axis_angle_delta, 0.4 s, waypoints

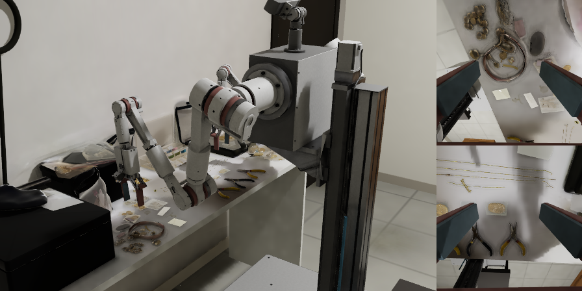R 453 -253 100, 1 0 -100, 7 -100 0, 76. L 366 362 106, -14 0 -99, 97 -22 -13, 77. Camera -754 1447 865, 55 -76 -34, -81 -58 0

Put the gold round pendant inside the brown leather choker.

done
